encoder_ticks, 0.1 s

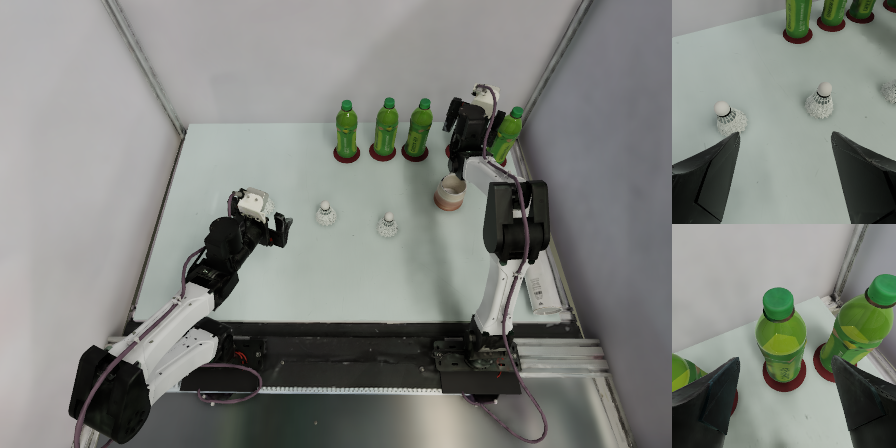R joints 3 118 83 22 27 6, 596 -351 188, 89 -42 -18, -43 -90 -1, 86. L joints -22 50 21 16 0 0, 300 185 175, 91 -37 -21, -38 -93 0, 85. Camera -178 4 939, 51 3 -86, 1 -100 -2
2077,3387,2996,2303,2358,2120,86,1802,2614,2292,2228,2048,2050,85

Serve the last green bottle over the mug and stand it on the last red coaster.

2100,3327,2951,2270,2390,2128,85,1802,2614,2292,2228,2048,2050,86
